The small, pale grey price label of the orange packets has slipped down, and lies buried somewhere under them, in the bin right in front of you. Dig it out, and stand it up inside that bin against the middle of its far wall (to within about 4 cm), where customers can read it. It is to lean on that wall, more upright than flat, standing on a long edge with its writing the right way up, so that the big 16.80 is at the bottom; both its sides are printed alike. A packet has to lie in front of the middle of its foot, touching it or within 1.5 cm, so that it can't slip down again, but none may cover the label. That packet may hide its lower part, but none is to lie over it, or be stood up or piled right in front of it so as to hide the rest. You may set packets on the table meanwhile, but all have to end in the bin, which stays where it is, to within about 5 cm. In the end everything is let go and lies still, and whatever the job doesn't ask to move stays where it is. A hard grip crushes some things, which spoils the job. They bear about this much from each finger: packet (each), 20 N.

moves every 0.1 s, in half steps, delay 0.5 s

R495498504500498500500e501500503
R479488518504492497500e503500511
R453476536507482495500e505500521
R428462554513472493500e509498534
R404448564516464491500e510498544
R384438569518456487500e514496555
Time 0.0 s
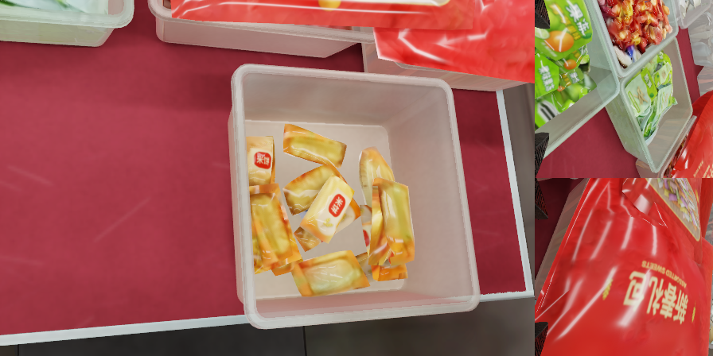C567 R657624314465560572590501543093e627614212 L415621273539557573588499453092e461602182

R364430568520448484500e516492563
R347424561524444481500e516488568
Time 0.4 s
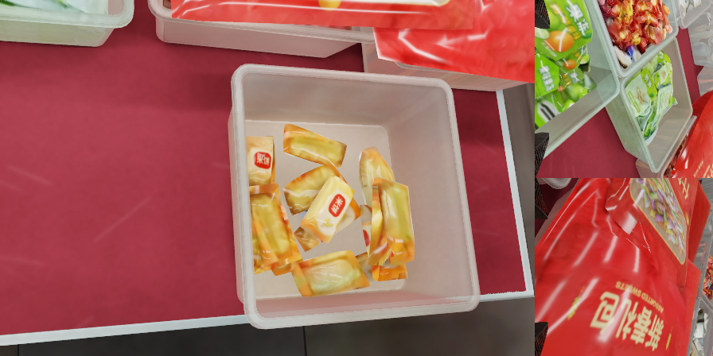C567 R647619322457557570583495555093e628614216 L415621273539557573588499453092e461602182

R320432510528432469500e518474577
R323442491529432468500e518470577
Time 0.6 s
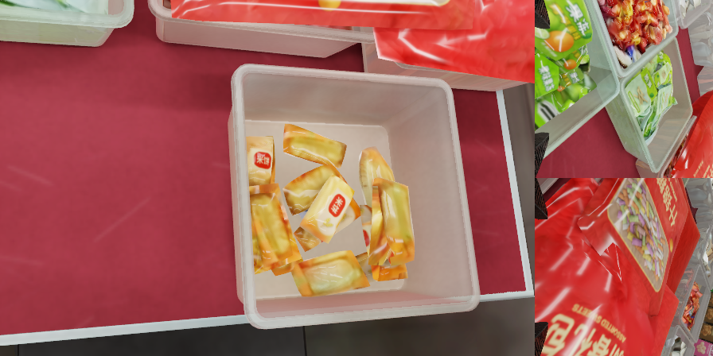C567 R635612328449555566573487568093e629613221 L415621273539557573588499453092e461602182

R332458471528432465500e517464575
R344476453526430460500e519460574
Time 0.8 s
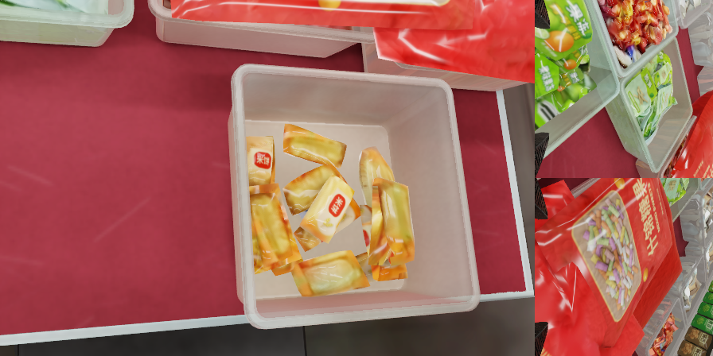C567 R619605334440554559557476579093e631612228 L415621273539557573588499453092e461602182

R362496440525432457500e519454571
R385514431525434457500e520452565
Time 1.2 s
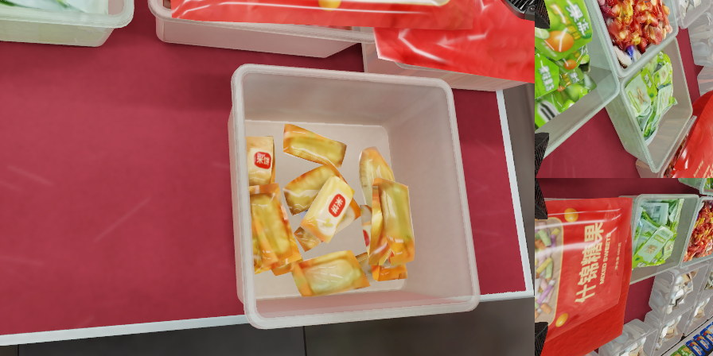C567 R584593335429558539508452587093e634607243 L415621273539557573588499453092e461602182

R458560425518442453500e521448550
R484570432516448454500e523448542
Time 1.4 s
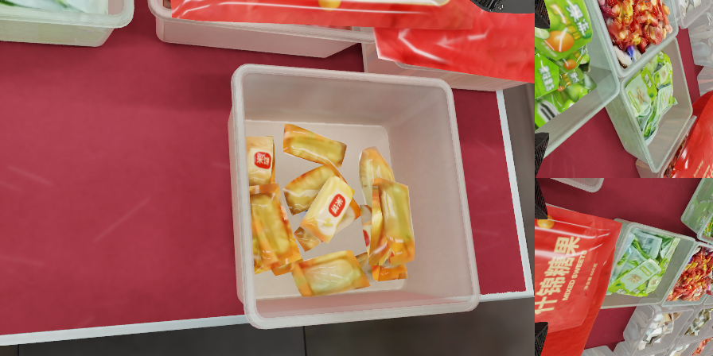C567 R569591330430566527480445581093e636603250 L415621273539557573588499453092e461602182

R506574438513452455500e521450536
R525574445509454457500e521450532
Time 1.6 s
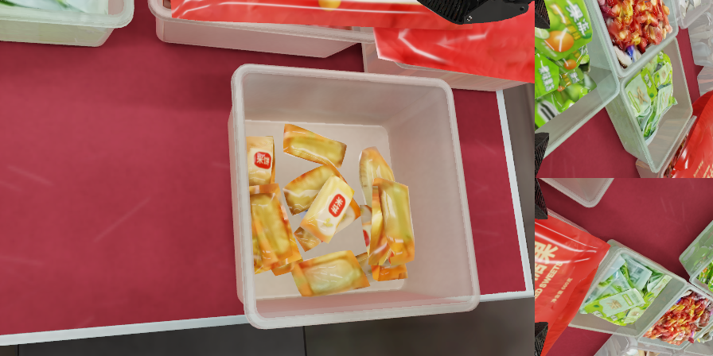C567 R558593322435574518454443568093e638598256 L415621273539557573588499453092e461602182

R539570453506460460500e520452527
R549564463505466462500e520456522
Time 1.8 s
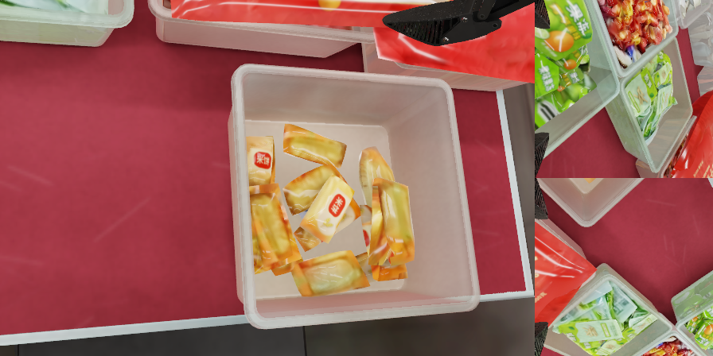C567 R552598314445583510432448552093e640593261 L415621273539557573588499453092e461602182

R553558469503470465500e518460517
R554550475502474471500e516466513
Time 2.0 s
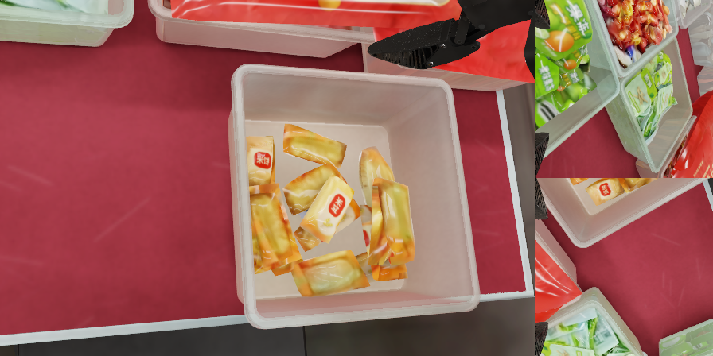C567 R551605308457590506417458536093e642588265 L415621273539557573588499453092e461602182

R552540480500480475500e516472508
R544530485500486479500e512476507
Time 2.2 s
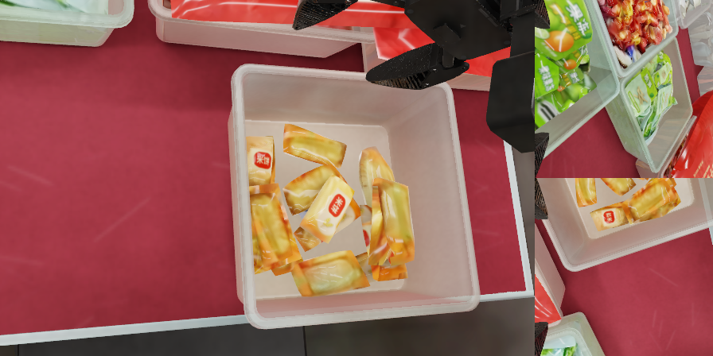C567 R553612302470595502407470520093e644584268 L415621273539557573588499453092e461602182

R532522490501490485500e509482505
R522514496500494491500e506488501
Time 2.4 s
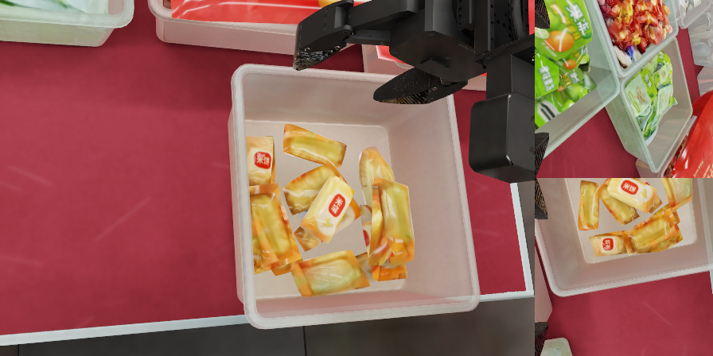C567 R558618298482598501402482509093e646580270 L415621273539557573588499453092e461602182

R510504498e504494502
R504500502
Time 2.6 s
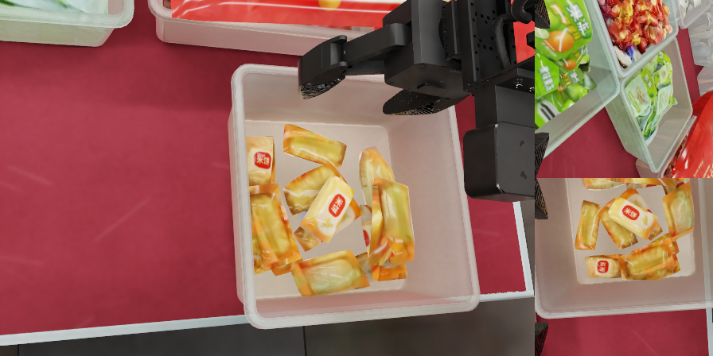C567 R563623295491600500400491500093e648577271 L415621273539557573588499453092e461602182

hold
hold
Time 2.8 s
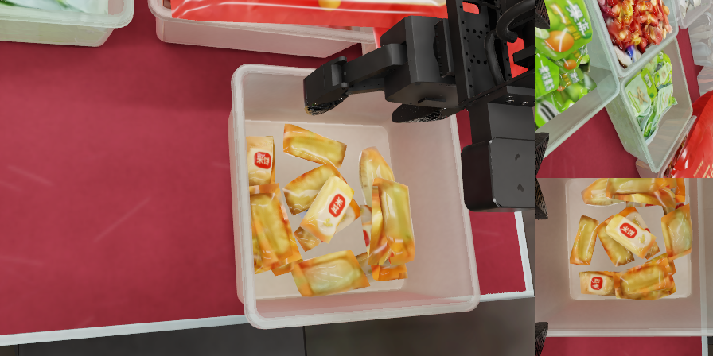C567 R567626294497600500400497495093e649575272 L415621273539557573588499453092e461602182

hold
R508516493500510500475
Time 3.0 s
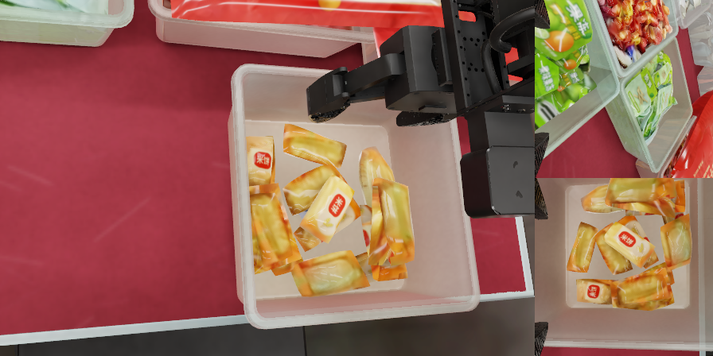C567 R569627293500600500400500493093e649574272 L415621273539557573588499453092e461602182

R516532483500520500475
R525566461500534500479e541502465
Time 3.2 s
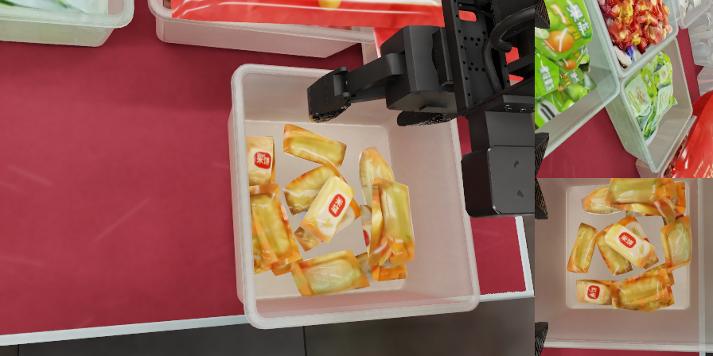C567 R569627294500600500400500493093e649574272 L415621273539557573588499453092e461602182

R533588447498548499491e549506456
R541596440496550498500
R535594439497550501500
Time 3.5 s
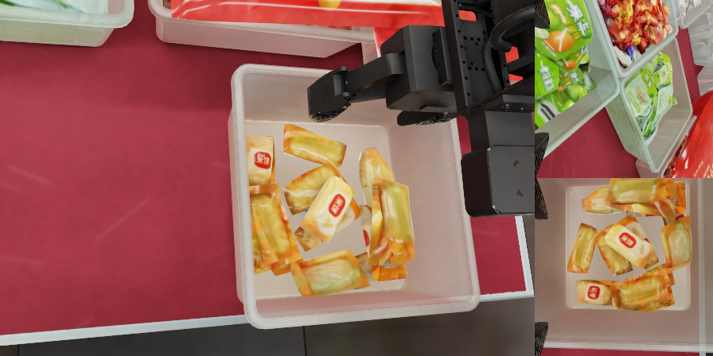C567 R569627294500600500400500495091e650574271 L415621273539557573588499453092e461602182

R529580445497540501500
R523566449496532500500e515514467
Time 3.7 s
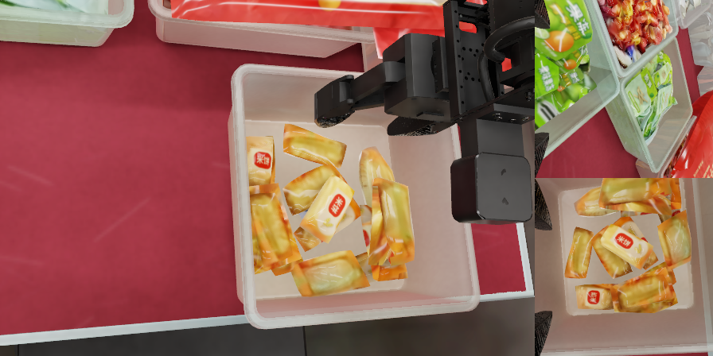C567 R571631292500600501400500505073e652575269 L415621273539557573588499453092e461602182

R515544467497522501500e510504485
R510528478498512499500
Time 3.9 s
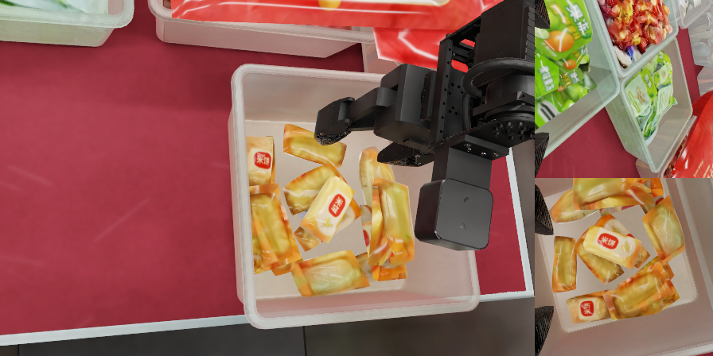C567 R575640288500600501403500524068e657575264 L415621273539557573588499453092e461602182

R505510491
R499504493
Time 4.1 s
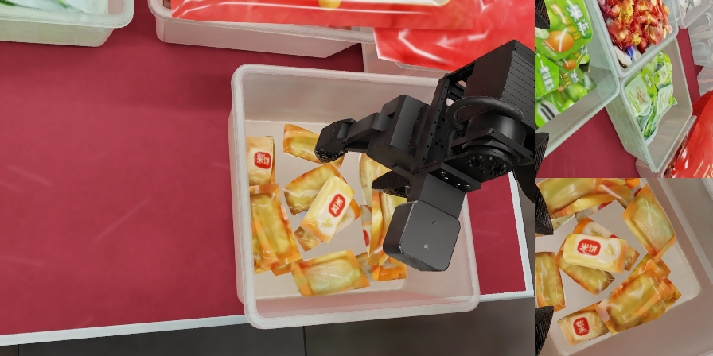C567 R578649284500600501408500540068e660578259 L415621273539557573588499453092e461602182

hold
hold
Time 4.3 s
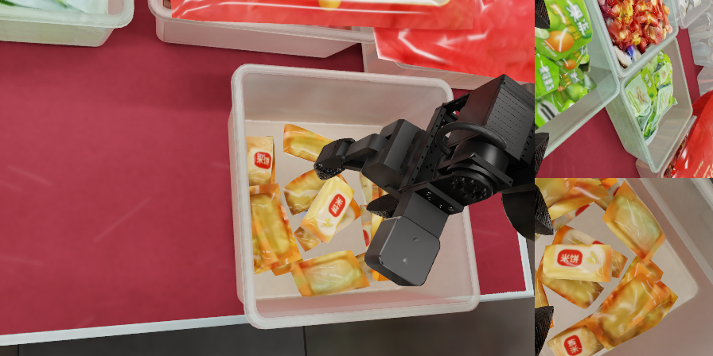C567 R580655280500600500413500550068e661580256 L415621273539557573588499453092e461602182

hold
R497518496
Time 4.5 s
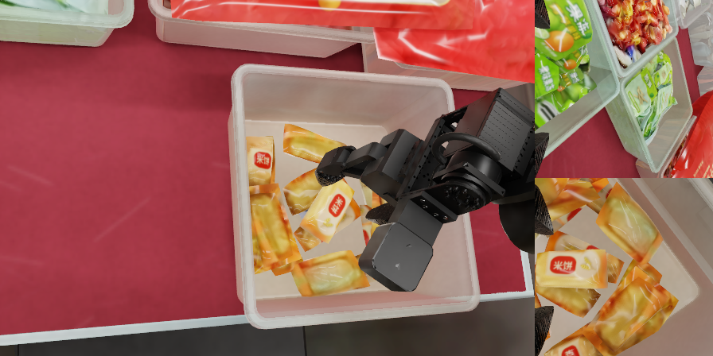C567 R581657279500600500415501553068e662580255 L415621273539557573588499453092e461602182

R497534496
R498548495
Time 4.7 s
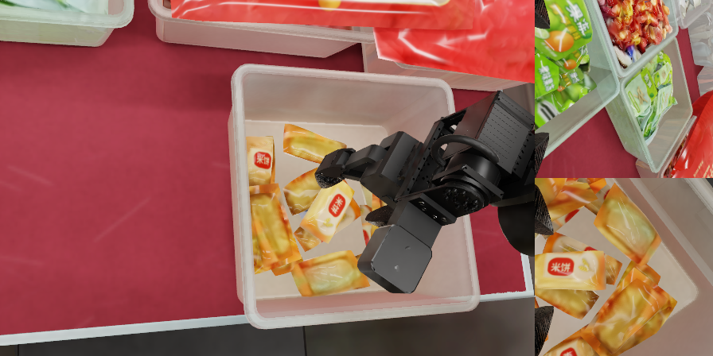C567 R581657278501600500415501553068e662580255 L415621273539557573588499453092e461602182

R497552496
R500542496
R500528496
R499512497
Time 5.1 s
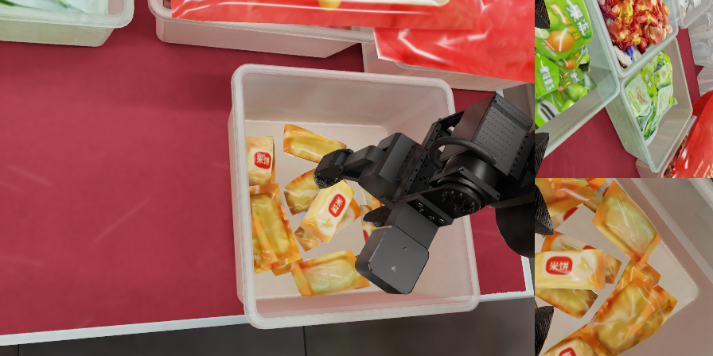C567 R581659278500600500416500554068e661581255 L415621273539557573588499453092e461602182

R498504499
hold
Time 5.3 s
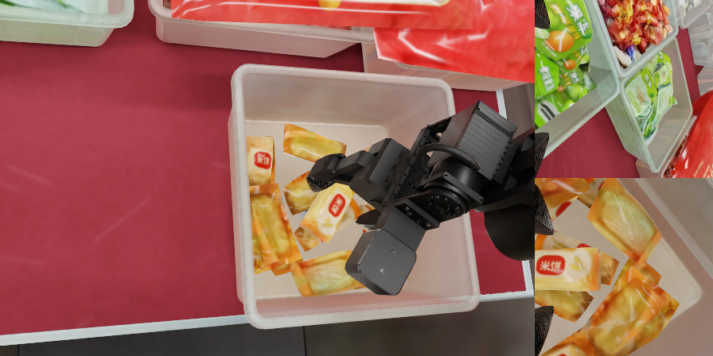C567 R581664278500600500416500554068e661582254 L415621273539557573588499453092e461602182

hold
R497502501500500500495
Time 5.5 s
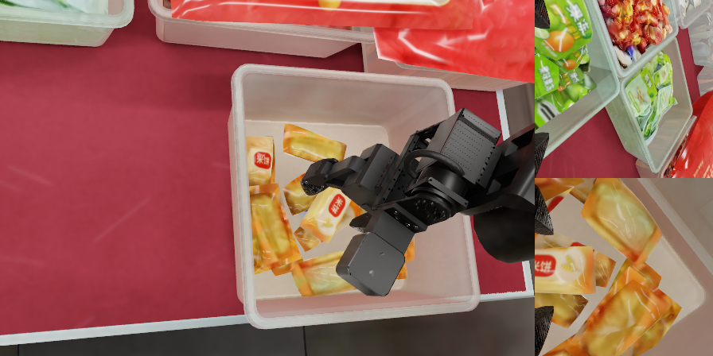C567 R581667278500600500416500554068e660583254 L415621273539557573588499453092e461602182

R497502501500500500495
R500500500500500500490
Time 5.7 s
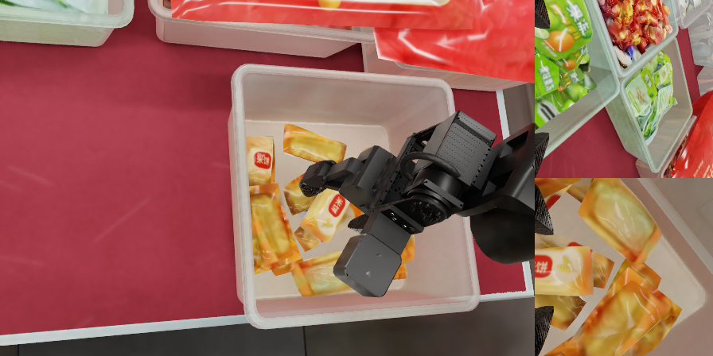C567 R581668278500600500416501554068e660584254 L415621273539557573588499453092e461602182

R500500500500500500490
R500500500500500500490
R500500500500500500490
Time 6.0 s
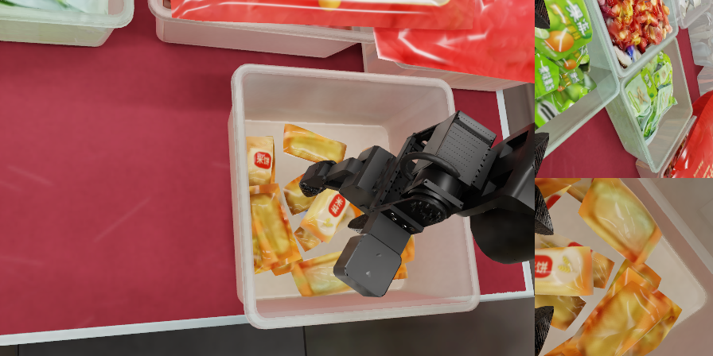C567 R581668278500600499416501554068e660584254 L415621273539557573588499453092e461602182

R500500500500500500490
R500500500500500500490
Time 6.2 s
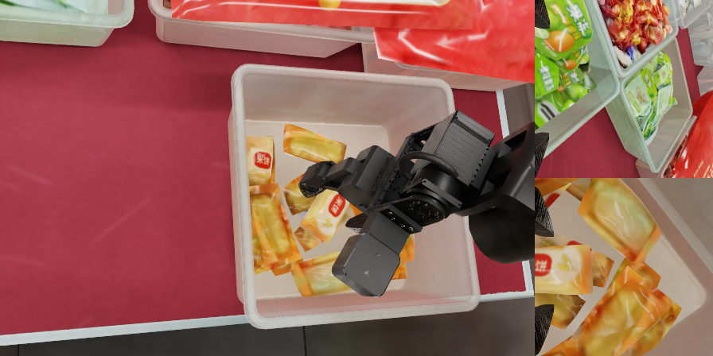C567 R581668278500600499416501553064e660584254 L415621273539557573588499453092e461602182

R500500500500500500490
R500500500500500500490
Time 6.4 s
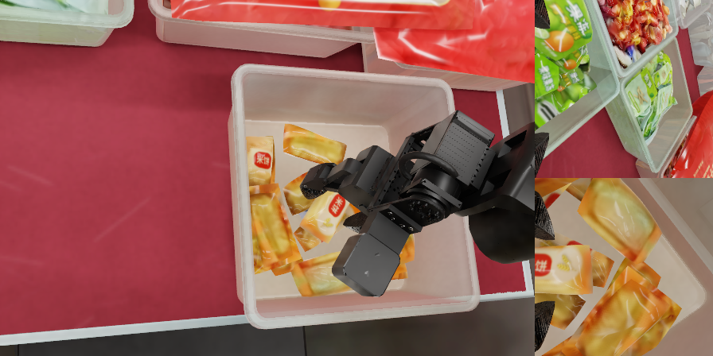C567 R581668278500600499416501554057e660584254 L415621273539557573588499453092e461602182

R500500500500500500490
R500500500500500500490
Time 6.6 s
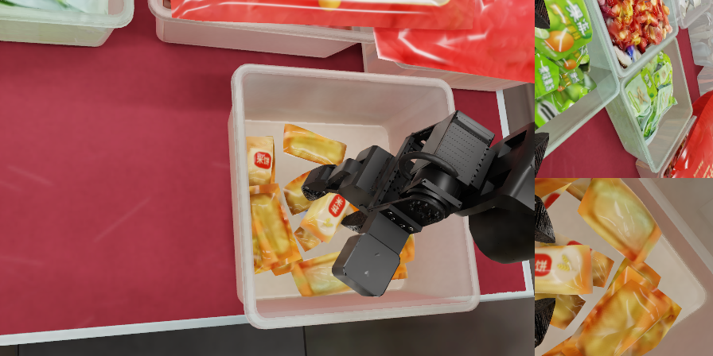C567 R581668278500600499416501553052e660584254 L415621273539557573588499453092e461602182

R501480494497506501490
R501460489493512501495
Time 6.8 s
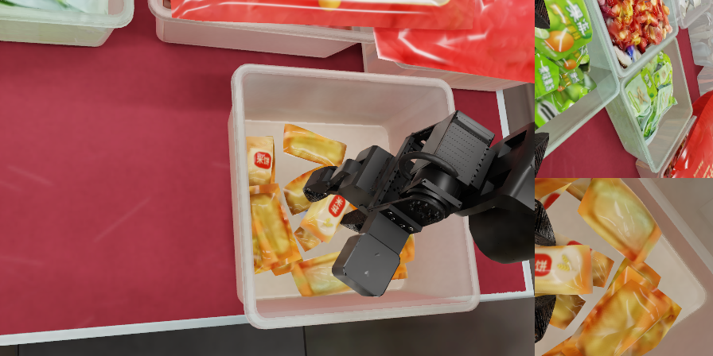C567 R581668278500600499416501553045e660584254 L415621273539557573588499453092e461602182

R504452463480530496495
R506454442466546491495
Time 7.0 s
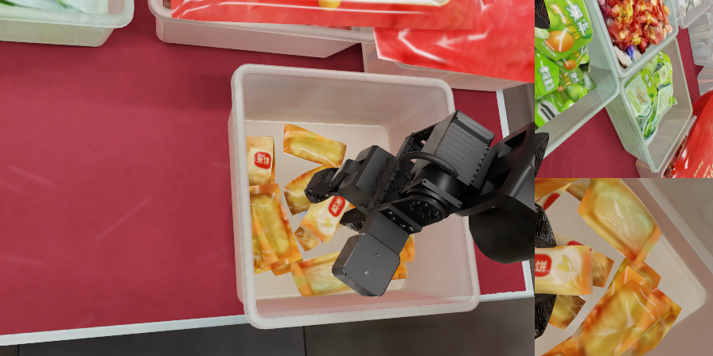C567 R581668278500600499416501553040e660584254 L415621273539557573588499453092e461602182

R500472428462548491505e481506519
R501488430463546489500e482502520
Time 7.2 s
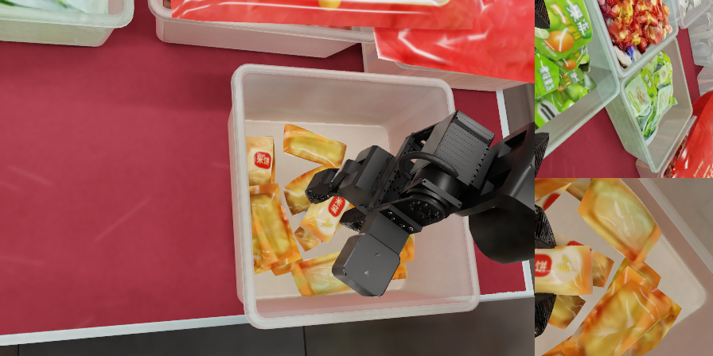C567 R581668277500600499416501554039e660584254 L415621273539557573588499453092e461602182

R503508447473532490500
R502520462483522493500
